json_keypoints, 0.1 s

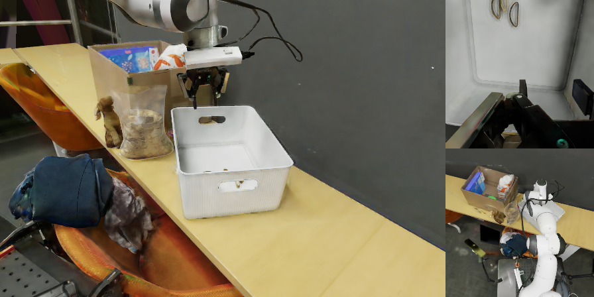R 781 -33 232, 12 1 -99, -72 69 -8, 55. Camera 172 -446 549, 73 42 -54, 52 -85 5
{"arm": {"points": [767.0, -34.2, 351.4, 808.2, -58.4, 235.3, 754.3, -7.3, 229.3]}}

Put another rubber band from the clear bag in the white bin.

{"arm": {"points": [758.0, 4.8, 375.8, 798.3, -11.1, 257.8, 738.4, 33.5, 255.0]}}
